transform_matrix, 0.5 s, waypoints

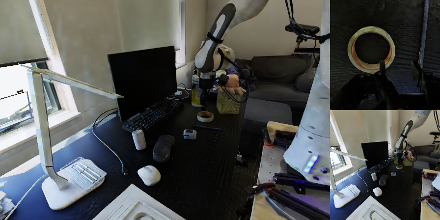R 443 -187 92, 0 1 -100, -16 99 1, 42. Camera 165 633 482, 50 -76 -43, -85 -53 -4
matrix: -0.987 -0.162 0.003 0.443 -0.162 0.987 0.015 -0.187 -0.006 0.014 -1.000 0.092; gripper: 0.042

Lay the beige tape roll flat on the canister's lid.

matrix: -0.986 -0.165 -0.005 0.439 -0.165 0.986 0.005 -0.189 0.004 0.006 -1.000 0.021
